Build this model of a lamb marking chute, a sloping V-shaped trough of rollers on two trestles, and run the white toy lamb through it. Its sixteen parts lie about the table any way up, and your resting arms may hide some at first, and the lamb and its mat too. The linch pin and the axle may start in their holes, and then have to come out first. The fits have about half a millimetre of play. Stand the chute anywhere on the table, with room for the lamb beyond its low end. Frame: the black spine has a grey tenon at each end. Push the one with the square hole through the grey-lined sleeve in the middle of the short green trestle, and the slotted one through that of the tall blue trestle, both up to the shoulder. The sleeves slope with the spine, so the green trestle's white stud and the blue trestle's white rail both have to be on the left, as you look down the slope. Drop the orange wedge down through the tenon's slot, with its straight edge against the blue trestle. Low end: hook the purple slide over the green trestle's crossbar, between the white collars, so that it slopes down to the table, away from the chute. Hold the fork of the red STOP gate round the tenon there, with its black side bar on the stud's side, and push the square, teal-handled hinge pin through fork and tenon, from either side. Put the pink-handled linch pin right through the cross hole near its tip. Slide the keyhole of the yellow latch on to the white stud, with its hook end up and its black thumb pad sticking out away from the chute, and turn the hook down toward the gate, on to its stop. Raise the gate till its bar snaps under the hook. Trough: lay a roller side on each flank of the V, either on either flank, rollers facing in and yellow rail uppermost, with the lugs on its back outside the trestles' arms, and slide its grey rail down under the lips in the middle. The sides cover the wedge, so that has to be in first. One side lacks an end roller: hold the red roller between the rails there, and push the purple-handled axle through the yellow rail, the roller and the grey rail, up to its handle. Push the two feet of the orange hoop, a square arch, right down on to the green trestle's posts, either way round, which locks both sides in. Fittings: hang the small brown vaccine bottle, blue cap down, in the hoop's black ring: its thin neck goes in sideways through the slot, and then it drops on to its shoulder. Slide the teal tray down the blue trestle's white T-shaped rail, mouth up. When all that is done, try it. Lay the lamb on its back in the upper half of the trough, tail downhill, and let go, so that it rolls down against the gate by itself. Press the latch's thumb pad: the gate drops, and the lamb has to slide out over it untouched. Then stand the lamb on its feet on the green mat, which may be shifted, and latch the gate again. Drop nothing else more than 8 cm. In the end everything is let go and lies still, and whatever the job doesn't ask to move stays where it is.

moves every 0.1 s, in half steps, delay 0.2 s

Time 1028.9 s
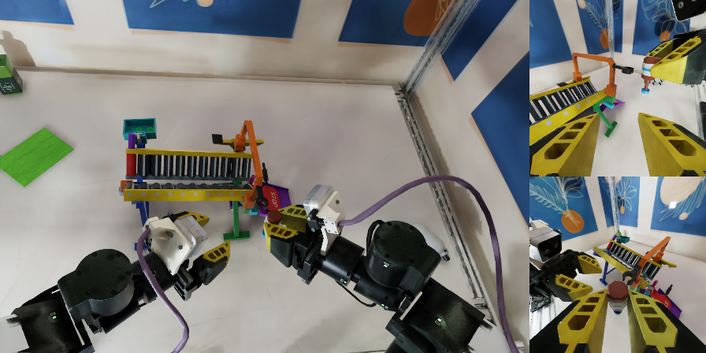C557 R517621308421523556560512579021 L499628307573517566567500426046

R492426500515496524490
R491422496517494523490
R491422494517494523490
R491424494517494523490
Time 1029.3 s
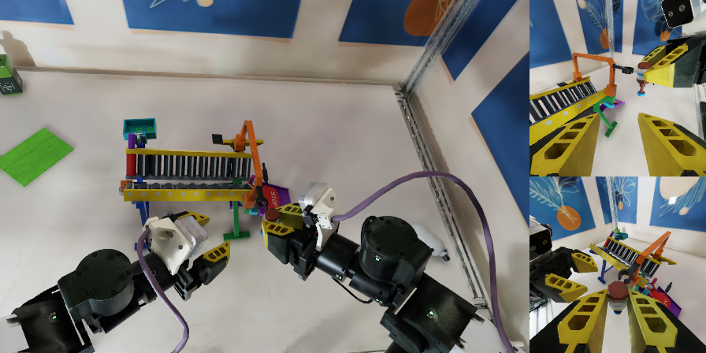C557 R517622309421525557561513578021 L499628307573517566567500426046

R493428495516496521490
R495436497514496518490
R496450499511498514490
R496464501508498509490
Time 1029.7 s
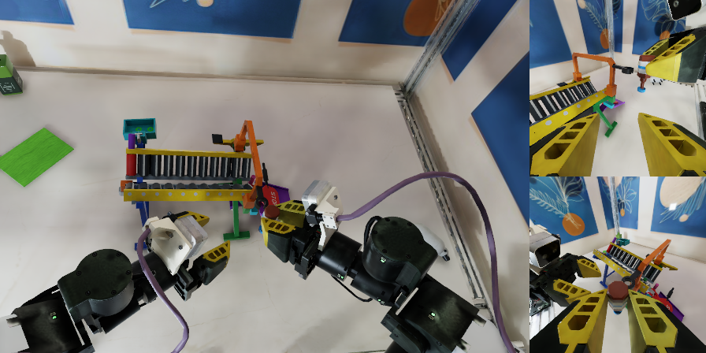C557 R516618309419518556558513580021 L499628307573517566567500426046

R498480500505500505490
R500492500
hold
hold
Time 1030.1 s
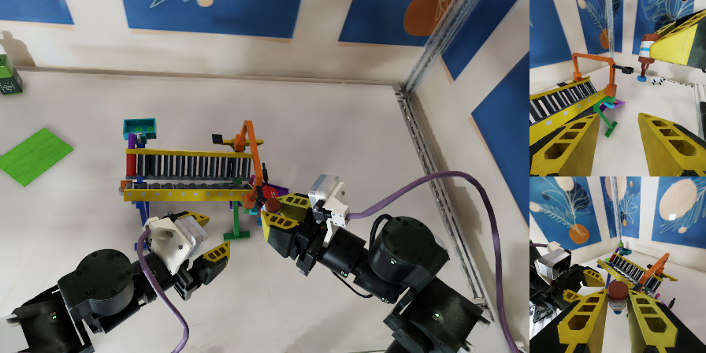C557 R515613309418512556557513581021 L499628307573517566567500426046

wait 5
R502504502
R502504502
hold
R499504504
R497504507500498498490
R498506509
R496506513
R494506511
R494502509
